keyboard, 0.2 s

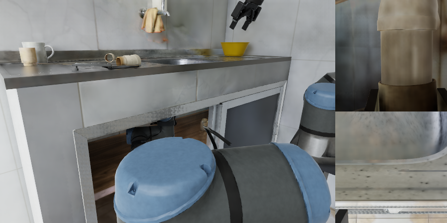R 302 -69 971, -32 87 38, 77 0 64, 87. L 21 327 1173, 11 16 98, -99 2 11, 49. Camera 72, 0 30 95, 100 0 0

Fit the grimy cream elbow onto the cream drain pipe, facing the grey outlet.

L> f2 s1 x40
